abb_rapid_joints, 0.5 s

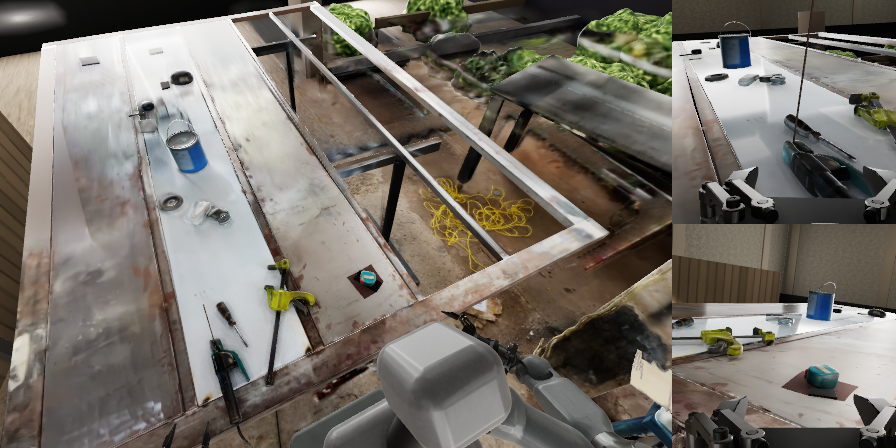R joints 25 -58 -99 119 58 38 -46, 243 -362 99, 85 51 -11, 53 -84 14, 88. L joints 92 -69 -103 -118 -24 30 78, 293 447 143, 89 -38 -24, -40 -92 0, 89. Camera -13 156 1178, 58 -28 -77, -44 -90 0
T_ROB_R: MoveAbsJ [25.4,-57.7,-98.6,118.7,58.3,38.3,-46.2], vmax, fine, tool0;
T_ROB_R: g_MoveTo 88.3;
T_ROB_L: MoveAbsJ [91.9,-69.3,-103.2,-117.7,-24.4,30.5,77.8], vmax, fine, tool0;
T_ROB_L: g_MoveTo 89.4;

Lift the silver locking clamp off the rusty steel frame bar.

T_ROB_R: MoveAbsJ [29.0,-61.3,-107.9,118.0,48.8,37.3,-36.4], vmax, fine, tool0;
T_ROB_R: g_MoveTo 89.2;
